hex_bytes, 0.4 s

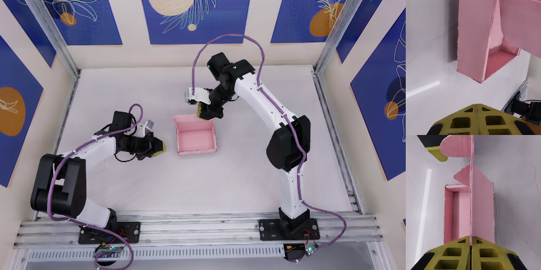R -13 762 530, -56 83 -8, -9 3 100, 1. L -149 869 453, 77 61 16, 61 -79 6, 0. Camera 955, 0 86 51, 100 0 0

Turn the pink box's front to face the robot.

7CB84984C8BC7D28ACFFF7FF7F88058037FB7FAFFF
